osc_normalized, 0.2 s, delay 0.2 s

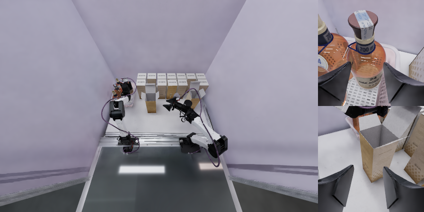R 265 -57 309, 49 87 -2, 87 -49 -1, 54. L 598 377 189, 96 27 -8, 27 -96 0, 59. Camera -165 11 956, 53 -1 -85, 0 -100 1

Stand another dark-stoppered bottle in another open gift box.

[0.000, 0.000, 0.000, 0.000, 0.000, 0.000, -0.15, -0.001, 0.001, 0.001, -0.007, -0.006, 0.004, -0.31]
